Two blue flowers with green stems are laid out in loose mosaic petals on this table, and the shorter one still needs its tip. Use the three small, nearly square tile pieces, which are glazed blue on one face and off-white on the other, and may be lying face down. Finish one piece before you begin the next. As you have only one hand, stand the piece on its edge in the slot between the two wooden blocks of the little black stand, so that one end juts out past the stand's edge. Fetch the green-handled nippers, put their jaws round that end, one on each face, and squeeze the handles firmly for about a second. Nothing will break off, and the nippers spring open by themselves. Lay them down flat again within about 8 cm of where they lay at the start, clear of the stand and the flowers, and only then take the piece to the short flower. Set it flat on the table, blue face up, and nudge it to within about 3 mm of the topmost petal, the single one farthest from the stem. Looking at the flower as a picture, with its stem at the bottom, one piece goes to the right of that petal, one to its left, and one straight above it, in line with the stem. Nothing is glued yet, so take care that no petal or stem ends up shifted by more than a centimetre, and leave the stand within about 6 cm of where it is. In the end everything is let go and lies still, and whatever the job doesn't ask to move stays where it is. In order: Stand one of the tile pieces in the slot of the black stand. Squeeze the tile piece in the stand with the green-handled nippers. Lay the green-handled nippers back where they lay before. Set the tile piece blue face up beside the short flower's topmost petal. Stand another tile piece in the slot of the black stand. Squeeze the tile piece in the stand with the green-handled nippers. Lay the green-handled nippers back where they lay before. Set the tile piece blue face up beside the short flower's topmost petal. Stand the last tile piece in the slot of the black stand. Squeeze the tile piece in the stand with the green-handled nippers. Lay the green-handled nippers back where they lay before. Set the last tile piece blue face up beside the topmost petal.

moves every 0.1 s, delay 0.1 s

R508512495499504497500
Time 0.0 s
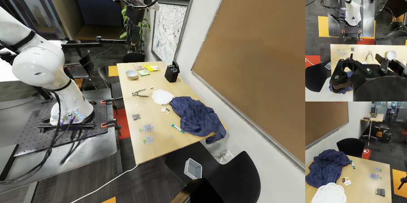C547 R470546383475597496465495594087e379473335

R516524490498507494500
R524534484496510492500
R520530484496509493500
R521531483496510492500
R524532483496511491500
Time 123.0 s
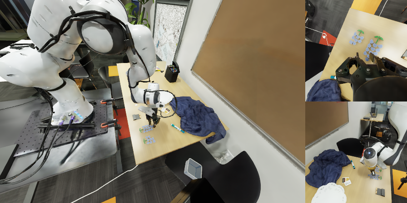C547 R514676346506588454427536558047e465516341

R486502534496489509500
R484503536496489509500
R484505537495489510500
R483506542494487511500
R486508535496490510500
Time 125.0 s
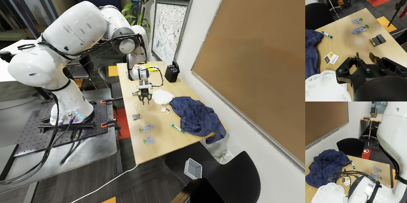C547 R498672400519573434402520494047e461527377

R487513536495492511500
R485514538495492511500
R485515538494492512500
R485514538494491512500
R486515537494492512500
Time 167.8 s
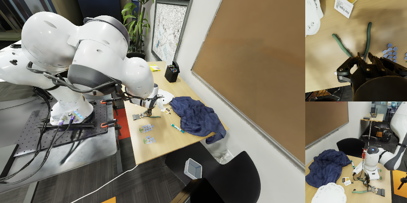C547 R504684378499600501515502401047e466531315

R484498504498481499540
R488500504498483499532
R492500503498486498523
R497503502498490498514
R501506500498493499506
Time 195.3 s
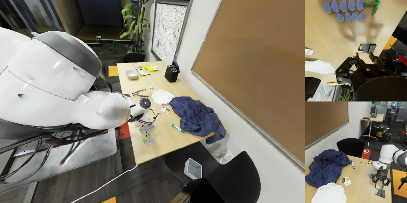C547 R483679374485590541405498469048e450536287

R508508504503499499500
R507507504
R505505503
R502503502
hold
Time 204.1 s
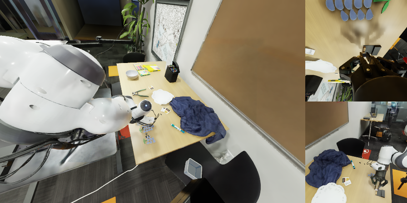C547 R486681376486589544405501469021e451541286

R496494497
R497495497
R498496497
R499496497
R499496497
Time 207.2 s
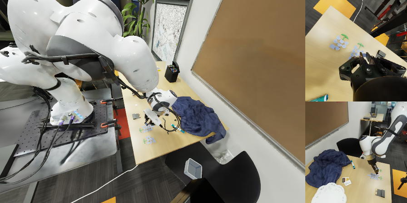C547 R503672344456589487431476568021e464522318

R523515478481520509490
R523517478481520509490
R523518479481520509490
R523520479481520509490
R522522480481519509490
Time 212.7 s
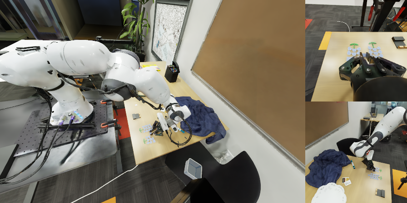C547 R512684332432570479469499595021e473554331

R506509499
R505507499
R504505499
R503502499
hold
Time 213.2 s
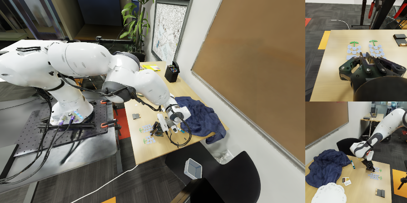C547 R513687331433571480470499595021e473556331

hold
R500498500
R499498499
R499498499
R498498498
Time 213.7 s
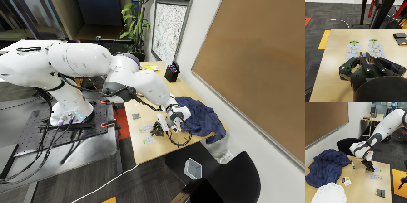C547 R514687332433571479470499595021e473557331

R498498497
R498498497
R498498498
R498498499
R499498500
R498498500
R498498500
R499498500
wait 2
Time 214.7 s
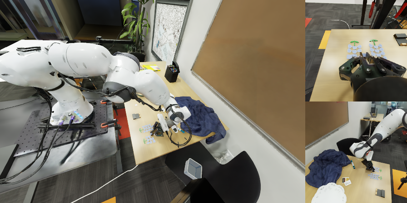C547 R513687332433571479469499595021e473557331

R499499500500500500514
R500499500500500500508
R500499500500500500508
hold
hold
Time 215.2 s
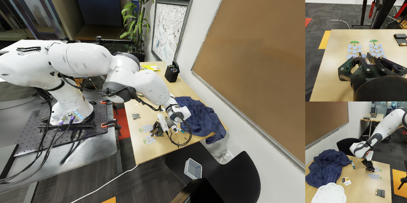C547 R513687332433571479469499595028e473556331

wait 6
R499495500
R499491500
R500488500501500498500
R500486500503501495500
R500487501508502489500
R499490503512504484500
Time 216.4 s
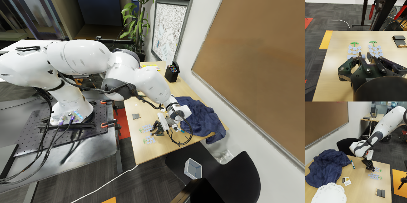C547 R514683332435573479468499595028e472550329

R495492506515505481494
R492492508516505480494
R491493511517505479500
R491495514517504479500
R492496516516504478500
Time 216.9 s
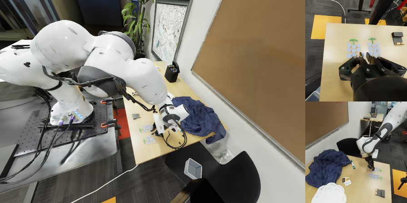C547 R514683333453588497471488595023e467535317

R493497516516504478500
R495497516516504478500
R497496515516504478500
R500495512512503484500
R502494511512503484500
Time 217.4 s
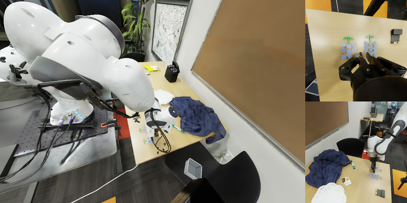C547 R510684337476596515471478593023e460528305

R505495512513504482500
R507495511510503485500
R506495507507503490500
R509494505504502494500
R513494505503502495500
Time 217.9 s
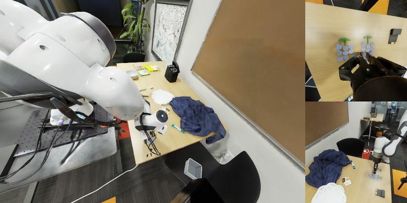C547 R508684339487596525470472591023e456527298

R514495504502501496500
R513495503502502496500
R510497501501502497500
R506498499
R503500499
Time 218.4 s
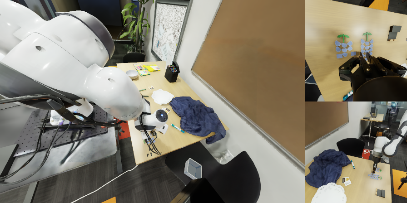C547 R511683340491596526470472591023e456527298

hold
hold
hold
hold
hold
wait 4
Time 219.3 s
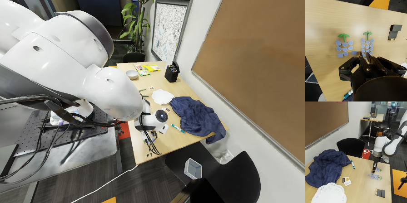C547 R512682340492596526470472591023e455527297

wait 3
R500505501
R500508501
R501508500
R502510499
R503512497
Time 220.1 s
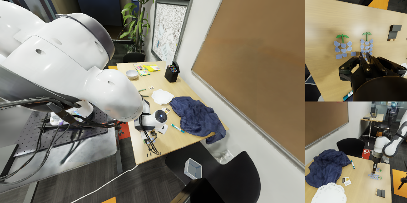C547 R511684341491596527470471591023e456528297

R504511496
R505511496
R505511496
R505509495
R505507495
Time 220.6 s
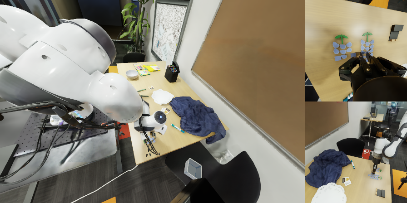C547 R510686341491596528471471591023e456530297

R505505495
R505504495
R505504495
R505504496
R503503498
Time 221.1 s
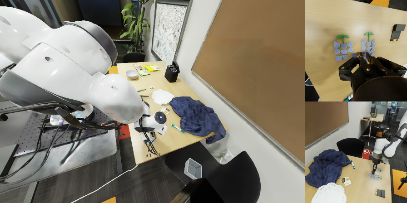C547 R511687340491596527470472591023e457531297

R502502499
hold
hold
hold
hold
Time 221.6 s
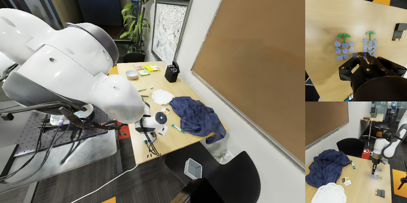C547 R512688340492596526470472591023e457531298

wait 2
R499499500
R499499500501500500536
R499499500501500500536
R499499500501500500533
R499499500501500500524
R499499500501500500515
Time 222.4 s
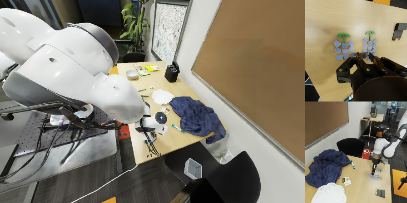C547 R512688340492596526470472591051e457531298

R498499500501500500507
hold
R499499501
R499499502
R498499503
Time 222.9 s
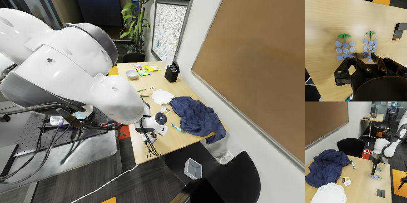C547 R512688339492596527471472591058e457531297

R498499503
R499499502
hold
hold
hold
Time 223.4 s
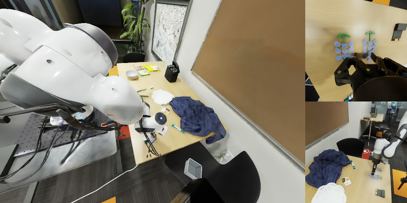C547 R512687340492596527470471591058e457532297

hold
hold
R499500500499500501491
R499500500499500501491
R499500500499500501494
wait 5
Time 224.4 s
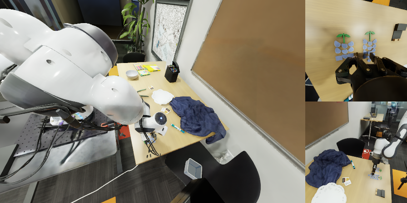C547 R511688340491596527470471591049e457531297

hold
R501499498
R501491497
R501483497499499500500
R501476497496495500500
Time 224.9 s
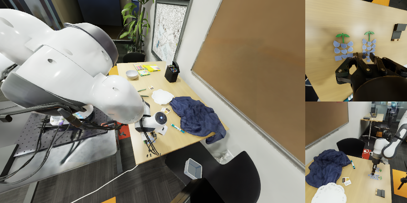C547 R512687340491596527470472591049e457530298

R499470500494491500500
R491471510491484501500
R484473520489479501500
R478480529487476501500
R475486532485475501500
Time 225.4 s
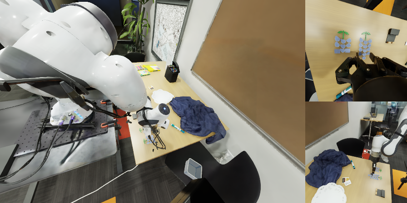C547 R510679345486598517454479586049e458522307

R474492531484475500500
R475494530484475500500
R476495529484475500500
R477496528484475500500
R478496528484475499500
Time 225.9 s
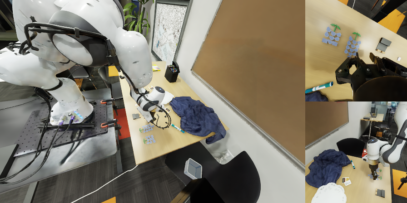C547 R501677360483598493429492570049e463516327

R478496529485475499500
R478497529485476499500
R479497529485476499500
R480497529485475499500
R481498530486475500500
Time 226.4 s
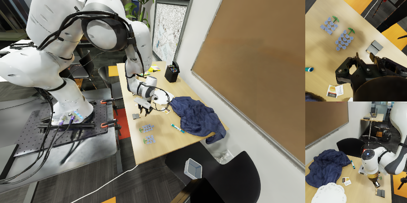C547 R491677373488595470411503545049e463514347

R483499531486475500500
R484499533486475499500
R486500535487475499500
R486503537487475499500
R486505538487475500500
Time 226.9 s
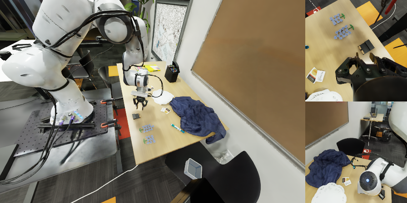C547 R483674386500587451401508514049e459514365

R486508539487475501500
R485510540487474502500
R486512540487474502500
R486513540487474503500
R487513538488475503500
